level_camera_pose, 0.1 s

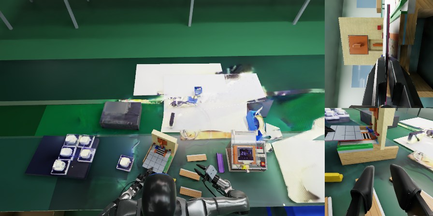R 181 1052 328, -77 19 61, 62 -5 78, 22. L -70 1091 331, 63 3 78, -1 100 -3, 3. Camera 1178, -1 82 57, 100 1 0
R545763332423519561562495578022 L483773333563503578499600497003

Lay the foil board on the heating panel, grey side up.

R545763332423519561562495578023 L483773333563503578499600497000
